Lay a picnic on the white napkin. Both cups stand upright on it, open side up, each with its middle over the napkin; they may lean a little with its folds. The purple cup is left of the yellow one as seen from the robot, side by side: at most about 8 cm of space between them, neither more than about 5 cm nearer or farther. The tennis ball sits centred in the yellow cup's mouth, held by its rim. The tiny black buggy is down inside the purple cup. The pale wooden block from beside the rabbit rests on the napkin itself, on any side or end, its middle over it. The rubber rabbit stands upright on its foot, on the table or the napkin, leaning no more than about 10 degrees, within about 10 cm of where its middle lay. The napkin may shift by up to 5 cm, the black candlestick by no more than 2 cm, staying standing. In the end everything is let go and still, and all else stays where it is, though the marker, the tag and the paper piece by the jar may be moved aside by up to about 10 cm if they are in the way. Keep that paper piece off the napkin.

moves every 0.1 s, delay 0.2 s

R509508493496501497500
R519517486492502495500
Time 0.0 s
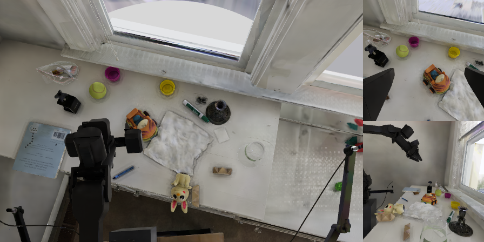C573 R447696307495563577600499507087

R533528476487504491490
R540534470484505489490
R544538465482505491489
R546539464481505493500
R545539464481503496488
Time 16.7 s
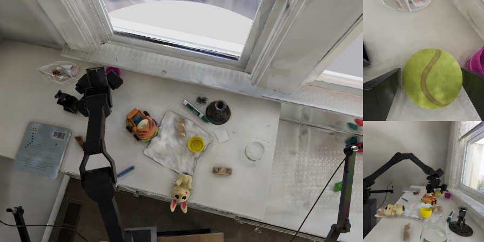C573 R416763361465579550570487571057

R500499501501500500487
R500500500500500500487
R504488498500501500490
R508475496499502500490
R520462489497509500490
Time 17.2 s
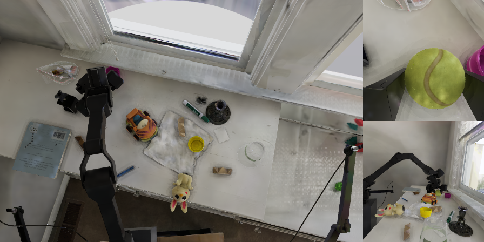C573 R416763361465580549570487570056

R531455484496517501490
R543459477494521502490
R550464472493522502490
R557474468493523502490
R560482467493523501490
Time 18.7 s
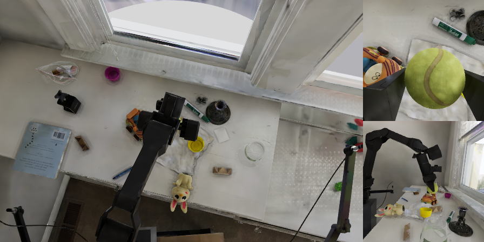C573 R494739318509592538596502473055

R535530481497517501490
R518533491498514501490
R504529498498507501490
R502521500
R501509501
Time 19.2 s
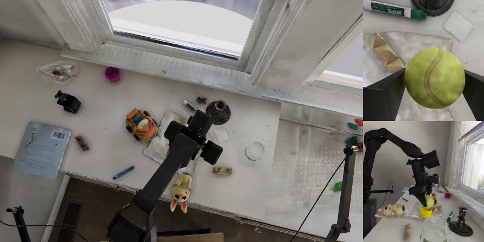C573 R509752309516594529585501448055

R500504500
hold
hold
R500500500501500500525
R500500500501500500525
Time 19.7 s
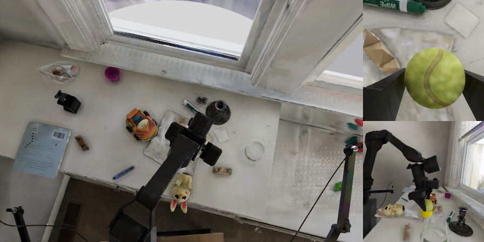C573 R509755309516594529586501448055

R500500500500500500519
hold
hold
hold
hold
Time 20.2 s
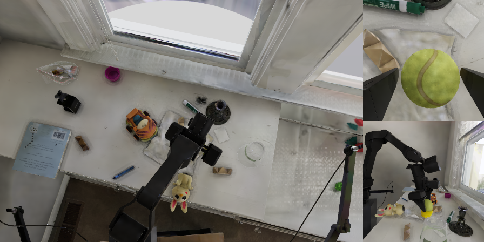C573 R509755309517594529585501448078

hold
R498485498
R498470495501499499500
R481461507504496497500
R466461519506493495500
R451472532508490494500
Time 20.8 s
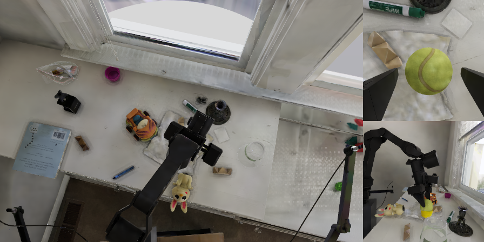C573 R507746309518593531587500450078

R445482538509490494500
R441492541508490495500
R441494542509491496500
R442496542509491497500
R442497542510491497500
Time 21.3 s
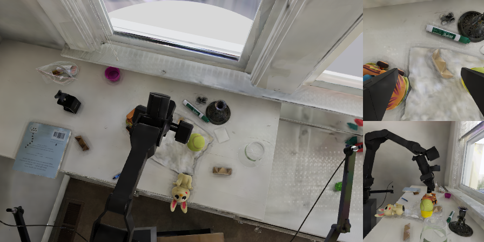C573 R479737328519586547594497466078

R441499543510491498500
R441500543510491498500
R442505542510491499505
R443511541511491499505
R447522539511491500500
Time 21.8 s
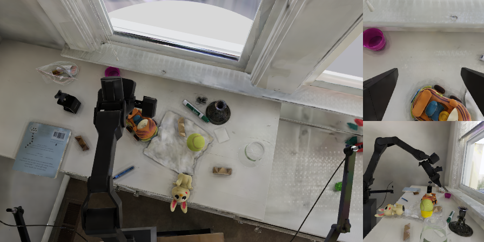C573 R451738350514576563598497481080

R449530537510491501500
R462527528507493501500
R472522520505494501500
R487511510503497501500
R496504504
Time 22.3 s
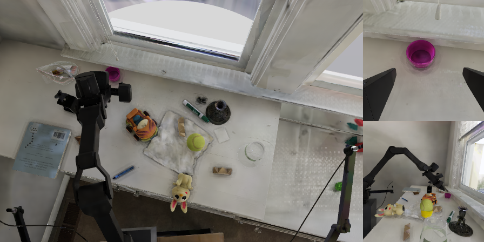C573 R429751365505566575600500494083

R500499500
hold
hold
hold
R501505508
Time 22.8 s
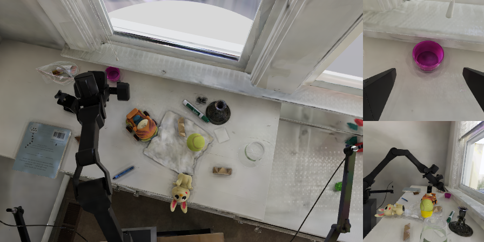C573 R428752366503565576600500495083

R502511517
R501516522
R501517524
R501516522
R501514519
R501512515
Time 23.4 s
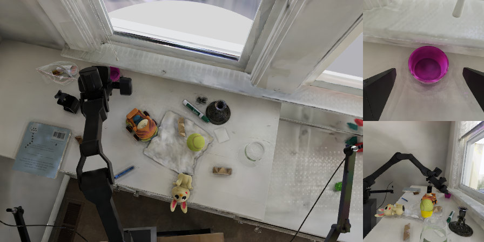C573 R429759376504565576600501495083

R500510513
R500505507501500500460
R499502502501500500460
R500502500500500500470
R499500500500500500487
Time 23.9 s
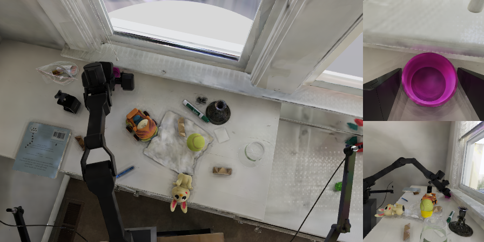C573 R430764381504564576600501495052

R499500500500500500487
R499501500499500500487
hold
hold
hold
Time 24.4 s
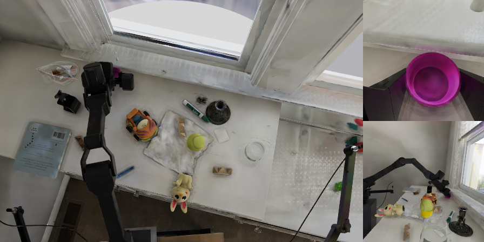C573 R429764381504565576600500495052

hold
R499497489
R499493478
R500486465500501500490
R504478459500503500490
R514464460500503500490
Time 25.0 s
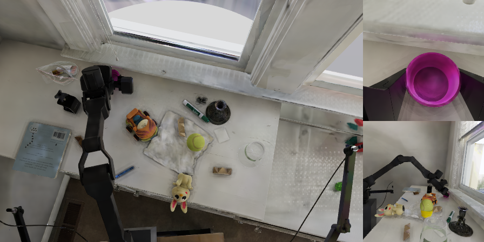C573 R429761373504565576600500495052

R524454465500504500490
R537455464500505500490
R541463460500504500490
R546479455499504500490
R549487453499504500490
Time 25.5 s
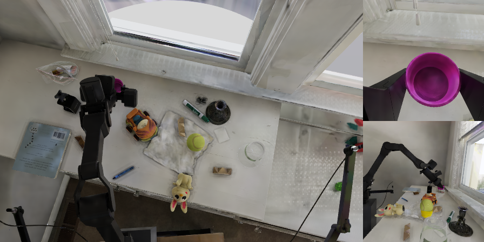C573 R442741354510565576599500487052

R550496451499504500490
R550500451500504500490
R549504452500504499490
R550506452500504499490
R549515454500504500490
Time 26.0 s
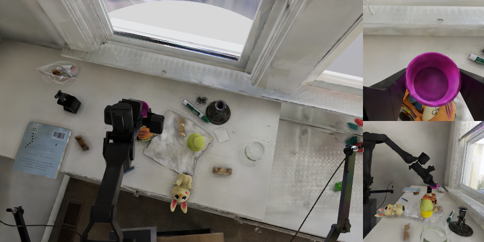C573 R467737330515565574598500480052

R547523455500504500490
R539533463500504500490
R532539470500504500490
R517538484
R506536494499502500490
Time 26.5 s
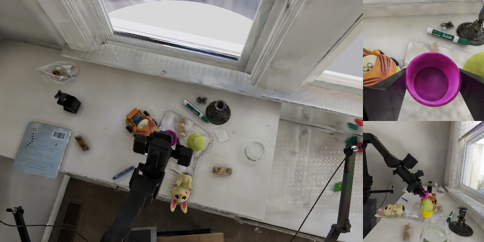C573 R488749309521565573596500473052

R500527500
R500520500
R500510500
R499505499
hold
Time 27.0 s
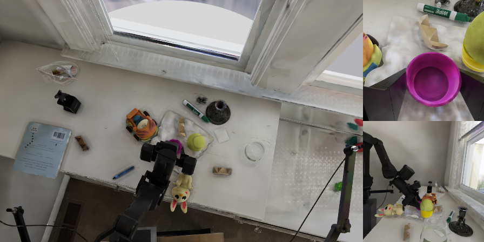C573 R489761308522565573596500471052

hold
hold
R500500500500500500519
R500501499500500500519
R499500500500499500516
hold
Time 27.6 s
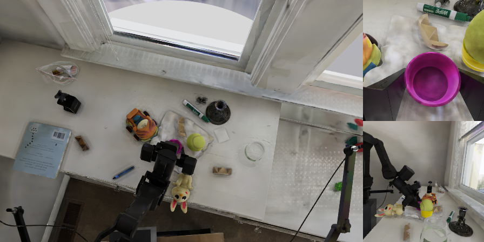C573 R489762307522565573596500471074

hold
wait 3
R499488495
R497477489500501500500
R500462494500505500500
R503453500500508501500
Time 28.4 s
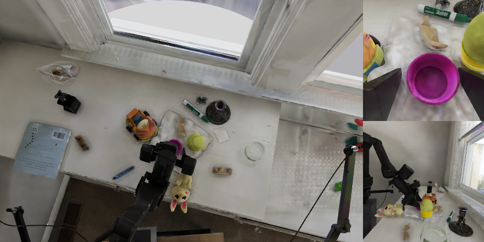C573 R489757306522565573596500471070

R512452520500510500500
R519460536500511500500
R524473549501511500496
R526485553501511500500
R527500555500511500495
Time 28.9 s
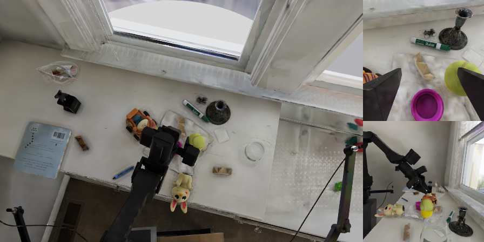C573 R495737318534565568590500456069

R527507556500511500500
R525521550500511500500
R521530544500510500500
R515530530500508500500
R510525520500506500500
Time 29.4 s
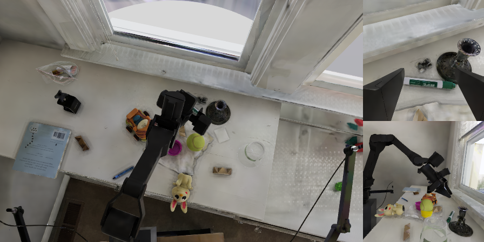C573 R508744344546565560580499440062

R504514509
R502505503
hold
hold
hold
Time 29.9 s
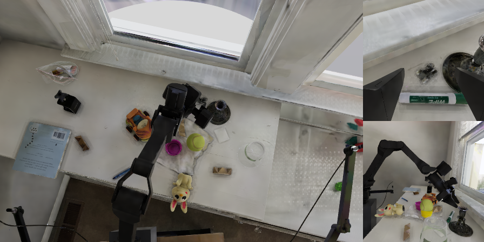C573 R511751349549565558577499436062

hold
R503511503
R507521507
R509527509
R510526510
R508521509
R506516507
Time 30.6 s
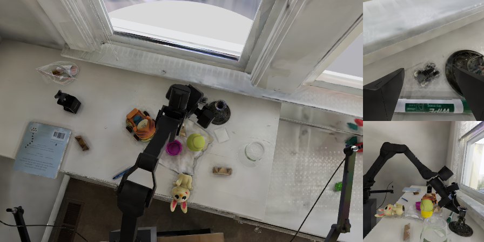C573 R514760352550565558577499436062

R505512505
R504510505
R503507502500500500460
R501503500500500500460
R500503499500500500460
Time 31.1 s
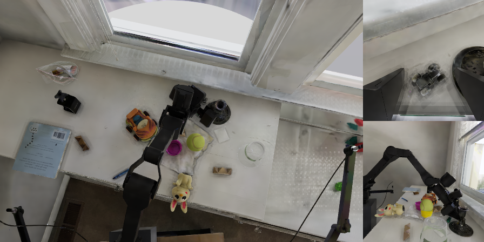C573 R516766354550565558577499436049

R500501500500500500461
R500502499499500500462
R500501499499500500462
hold
hold
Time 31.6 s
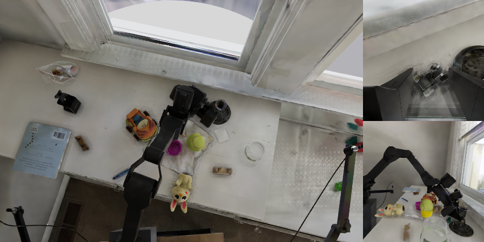C573 R516766354550564558577499436039

R498489496
R496477492
R493462486500497500490
R490452482500494501490
R485449473499492501490
R482448467498492501490
